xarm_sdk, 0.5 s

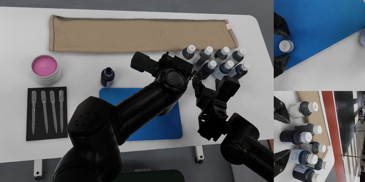R 509 -237 83, 82 -34 -46, -38 -93 0, 60. L 450 -40 18, 0 0 -100, 87 -50 0, 37. Camera 147 209 855, 36 -20 -91, -8 -98 18
right.set_servo_cartesian([508.9, -236.9, 83.0, -179.4, -62.9, -22.8])
right.set_gripper_position(543)
left.set_servo_cartesian([449.7, -39.7, 18.1, 179.9, 0.2, 60.0])
left.set_gripper_position(335)

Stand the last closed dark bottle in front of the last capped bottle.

right.set_servo_cartesian([508.9, -236.8, 82.9, -179.3, -62.9, -22.8])
right.set_gripper_position(547)
left.set_servo_cartesian([450.5, -40.2, 16.6, 179.8, -0.3, 59.7])
left.set_gripper_position(158)
